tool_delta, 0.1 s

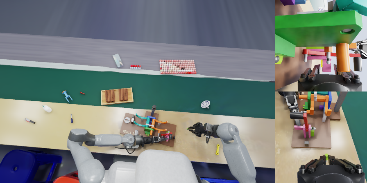R 376 1108 251, -40 89 23, 24 -14 96, 10. L 226 1180 192, 99 9 8, 9 -100 -2, 38. Camera 1256, 1 90 45, 100 -1 0

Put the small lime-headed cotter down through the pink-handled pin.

R553473541507526505490 L500500500500500500501
